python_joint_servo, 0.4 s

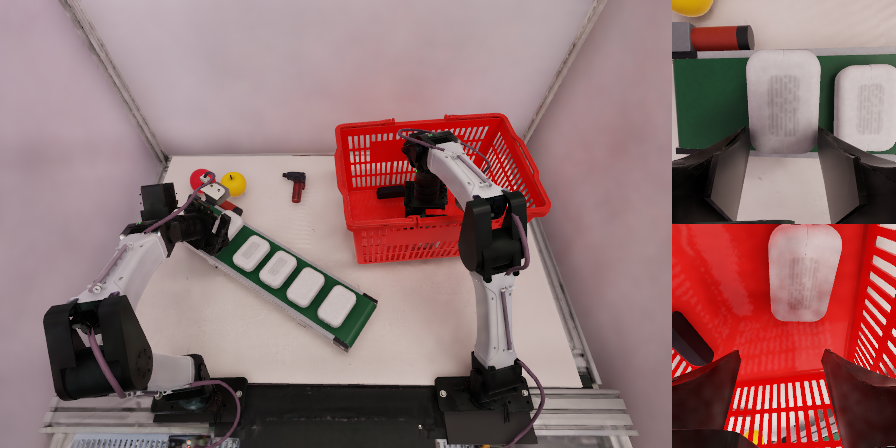R joints 14 128 114 -78 6 109, 420 -187 85, -1 -11 -99, -100 10 0, 78. L joints 8 80 52 -22 25 34, 351 299 125, 64 -36 -68, -55 -83 -8, 60. Camera -140 -8 872, 56 2 -83, 0 -100 -2
right.servo_j([0.238, 2.234, 1.995, -1.367, 0.109, 1.909])
right.gripper.move(0.078)
left.servo_j([0.138, 1.389, 0.908, -0.376, 0.430, 0.590])
left.gripper.move(0.060)

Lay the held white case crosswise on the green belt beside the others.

right.servo_j([0.230, 2.232, 1.956, -1.394, 0.152, 1.932])
left.gripper.move(0.019)
